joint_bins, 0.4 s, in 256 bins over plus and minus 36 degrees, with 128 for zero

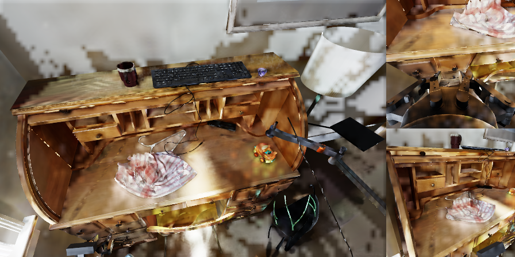R joints -142 -49 130 -207 -121 35, 426 338 162, 71 -10 -69, -14 -99 0, 49. Camera 177 -14 1054, 66 -14 -74, -22 -98 -1

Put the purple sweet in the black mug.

130 116 134 135 127 130 181
